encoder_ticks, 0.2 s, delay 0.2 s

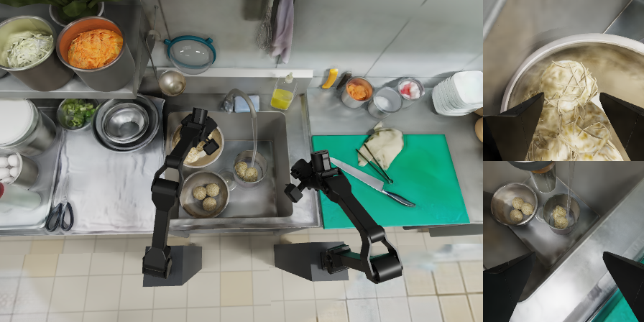R joints 14 86 51 -32 -14 -28, 309 -188 384, 32 33 -89, 71 -70 -1, 86. L joints -14 144 104 -26 0 38, 542 180 250, 40 -9 -91, -73 -64 -25, 71. Camera 57 77 1403, 30 -6 -95, -2 -100 5
2210,3021,2629,1688,1886,1730,86,1892,3686,3236,1747,2043,2475,71

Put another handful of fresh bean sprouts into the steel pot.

2210,3021,2629,1688,1886,1730,86,1892,3755,3288,1772,2042,2475,60
